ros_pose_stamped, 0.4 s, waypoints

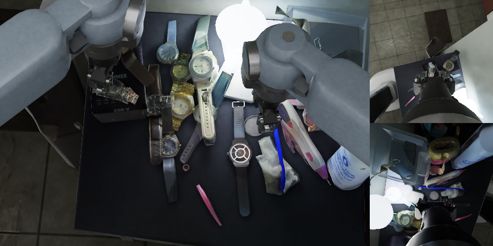R 457 -116 39, -1 0 -100, -99 -10 1, 50. L 503 167 154, 7 7 -99, 96 -29 5, 52. Camera 115 36 1101, 30 0 -95, -1 -100 0
right_pose: {position: {x: 0.4574, y: -0.1165, z: 0.0388}, orientation: {x: 0.742, y: -0.670, z: -0.004, w: 0.001}}
right_gripper: {position: 0.0503}
left_pose: {position: {x: 0.5028, y: 0.1671, z: 0.1544}, orientation: {x: -0.800, y: -0.597, z: -0.050, w: 0.009}}
left_gripper: {position: 0.0522}

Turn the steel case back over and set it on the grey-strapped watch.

right_pose: {position: {x: 0.4538, y: -0.1111, z: 0.0113}, orientation: {x: 0.741, y: -0.671, z: -0.002, w: -0.001}}
right_gripper: {position: 0.0508}
left_pose: {position: {x: 0.5032, y: 0.1671, z: 0.1561}, orientation: {x: -0.800, y: -0.598, z: -0.049, w: 0.008}}
left_gripper: {position: 0.0524}
